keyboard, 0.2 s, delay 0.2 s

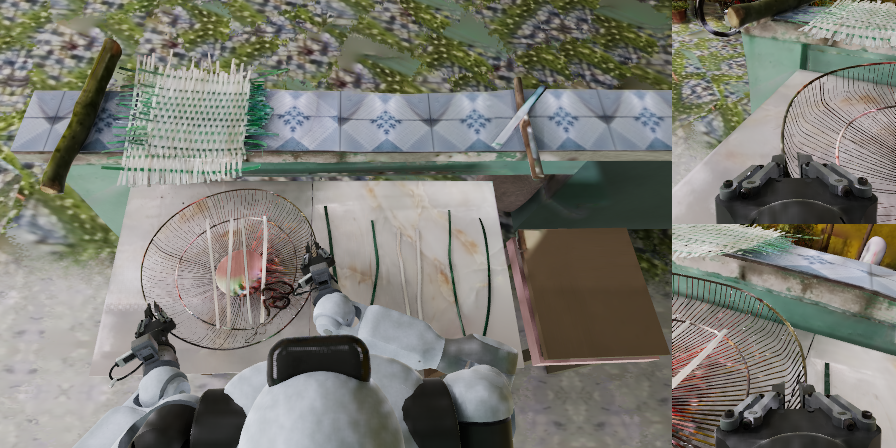R -63 1131 480, -21 50 84, 94 -12 31, 15. L -473 1112 295, -41 50 76, 88 0 47, 14. Camera 1223, 1 90 43, 100 -1 0

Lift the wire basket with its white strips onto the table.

R> d1 f9 w1 x15 L> a4 f9 s1 x14
